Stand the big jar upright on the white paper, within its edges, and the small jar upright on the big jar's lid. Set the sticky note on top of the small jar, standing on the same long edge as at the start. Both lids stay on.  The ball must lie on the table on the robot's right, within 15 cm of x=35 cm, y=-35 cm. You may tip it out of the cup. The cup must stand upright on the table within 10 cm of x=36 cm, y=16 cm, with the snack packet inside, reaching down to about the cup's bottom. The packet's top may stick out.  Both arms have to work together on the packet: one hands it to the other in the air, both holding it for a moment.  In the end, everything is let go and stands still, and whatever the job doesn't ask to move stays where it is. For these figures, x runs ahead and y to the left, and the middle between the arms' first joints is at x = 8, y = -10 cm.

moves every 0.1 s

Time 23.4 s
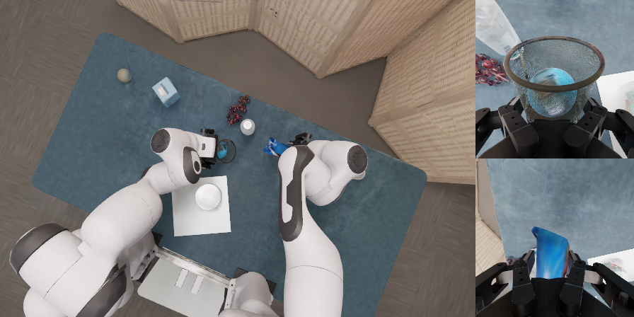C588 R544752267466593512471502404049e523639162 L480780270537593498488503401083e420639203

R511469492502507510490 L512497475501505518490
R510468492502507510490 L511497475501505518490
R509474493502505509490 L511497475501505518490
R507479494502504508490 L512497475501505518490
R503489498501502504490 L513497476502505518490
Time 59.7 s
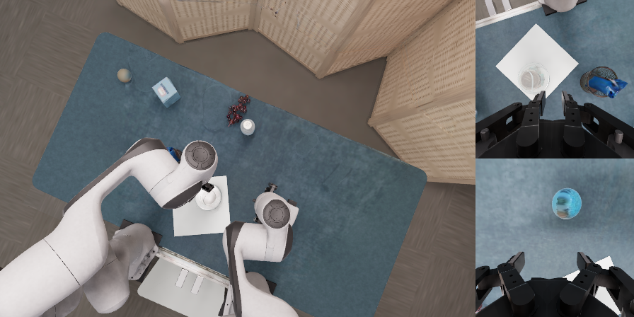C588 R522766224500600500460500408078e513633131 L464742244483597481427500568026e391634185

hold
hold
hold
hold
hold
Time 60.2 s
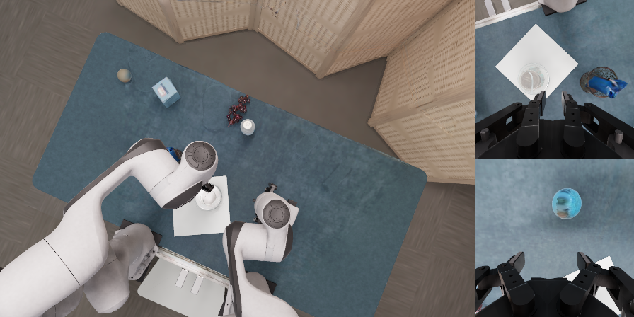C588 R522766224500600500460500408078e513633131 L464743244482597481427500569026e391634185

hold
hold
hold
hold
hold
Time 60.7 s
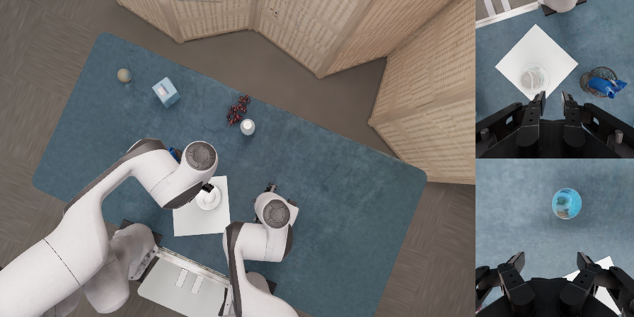C588 R522766224500600500460500408078e513633131 L464743244482597481427500569026e391634185

hold
hold
hold
hold
hold
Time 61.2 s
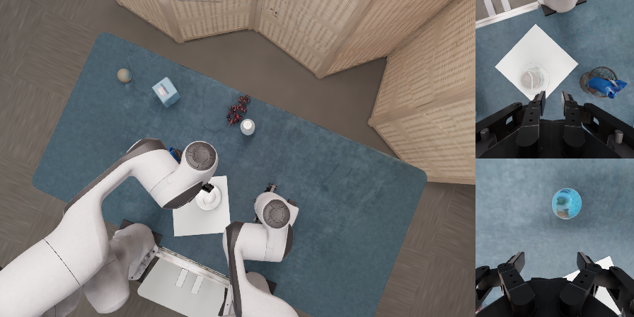C588 R522766224500600500460500408078e513633131 L464743244482597481427500569026e391634185

done
